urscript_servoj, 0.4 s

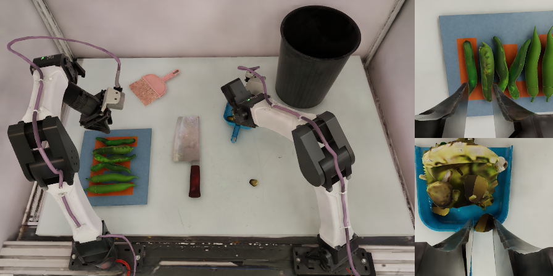R joints 33 121 87 -27 30 41, 443 -97 53, 63 -18 -76, -28 -96 0, 21. L joints 13 114 102 -89 33 106, 352 323 149, -1 -57 -82, -100 0 1, 26. Camera -174 6 968, 51 3 -86, 2 -100 -2
servoj([0.5717, 2.1147, 1.5196, -0.4644, 0.5166, 0.7174]) # right
rq_move(190) # right
servoj([0.2283, 1.9822, 1.7820, -1.5452, 0.5720, 1.8448]) # left
rq_move(175) # left

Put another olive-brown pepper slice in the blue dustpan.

servoj([0.5697, 2.1156, 1.5205, -0.4595, 0.5266, 0.7118]) # right
rq_move(222) # right
